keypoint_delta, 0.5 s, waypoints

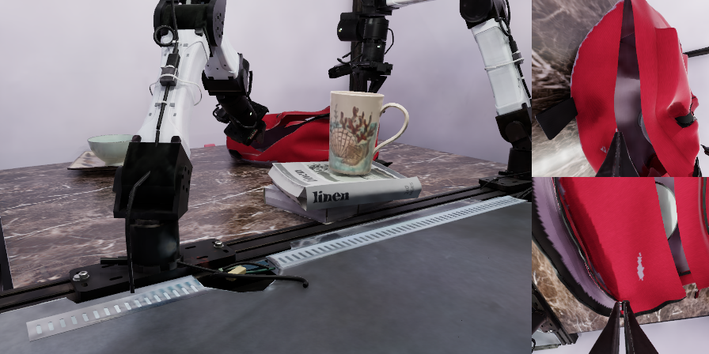R 256 110 1215, -10 99 -7, -31 3 95, 8. L -20 205 1158, 32 66 68, 57 -71 41, 0. Camera 269, 0 25 97, 100 1 0

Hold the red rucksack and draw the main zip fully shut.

R499494499492501509496499495 L533433527505463522503465530
